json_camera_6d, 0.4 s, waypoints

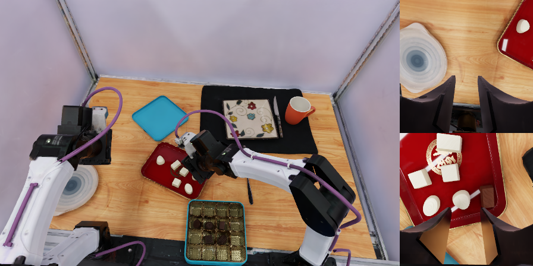R -2 137 872, -43 17 89, 65 -62 43, 46. L -294 74 745, -5 3 100, 100 2 5, 34. Camera 847, 3 -56 -83
{"right": {"position": [-0.002, 0.137, 0.872], "rotation": [-0.622, -0.767, -0.157, 0.655, -0.620, 0.433], "gripper": 0.046}, "left": {"position": [-0.294, 0.074, 0.745], "rotation": [0.015, -0.999, 0.028, 0.999, 0.016, 0.045], "gripper": 0.034}}

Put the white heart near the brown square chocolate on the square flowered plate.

{"right": {"position": [-0.011, 0.134, 0.869], "rotation": [-0.625, -0.756, -0.195, 0.629, -0.636, 0.448], "gripper": 0.046}, "left": {"position": [-0.285, 0.059, 0.744], "rotation": [0.079, -0.997, -0.018, 0.997, 0.079, -0.020], "gripper": 0.033}}
